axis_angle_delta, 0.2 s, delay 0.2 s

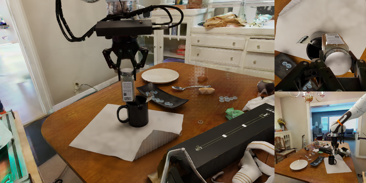R 428 -243 205, -3 0 -100, -77 63 2, 44. Camera 142 -683 420, 52 72 -46, 79 -61 -6

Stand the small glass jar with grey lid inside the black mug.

position: 3.7 0.7 -0.4; rotation: 0.03 -0.89 -0.45 1.7; gripper: 0.4
